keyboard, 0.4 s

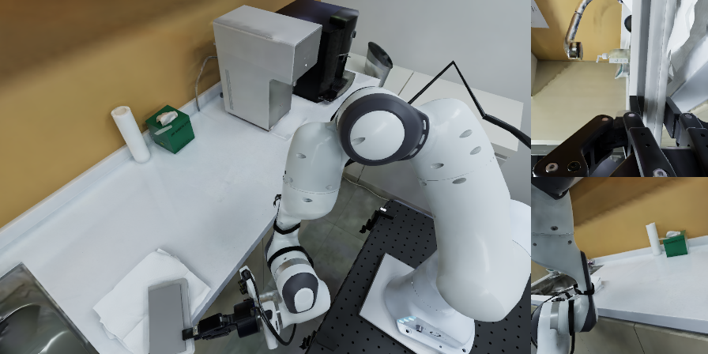R -179 708 97, -97 -1 -26, -1 100 0, 24. Camera 738, 0 78 63, 100 0 0

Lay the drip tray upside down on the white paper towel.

> f2 z12
